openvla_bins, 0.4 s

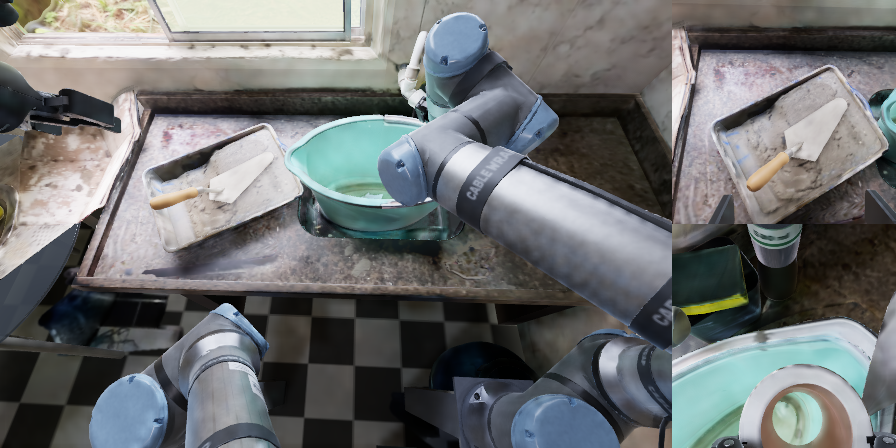R 242 -187 688, 31 12 94, 73 60 -32, 63. L -353 -139 456, 6 -4 100, 100 -1 -6, 87. Camera 743, -3 -44 -90

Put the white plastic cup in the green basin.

106 163 208 129 141 152 185 128 128 128 128 128 128 254
